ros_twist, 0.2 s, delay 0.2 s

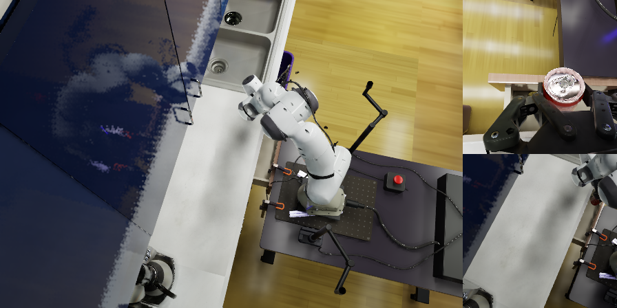R 228 -337 14, -55 17 -81, -2 98 22, 58. Camera 271 525 1711, 9 -36 -93, -97 -24 0

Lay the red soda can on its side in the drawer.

twist: {linear: {x: 0.020, y: 0.008, z: -0.045}, angular: {x: 0.02, y: -0.39, z: -0.09}}
gripper: {position: 0.017}
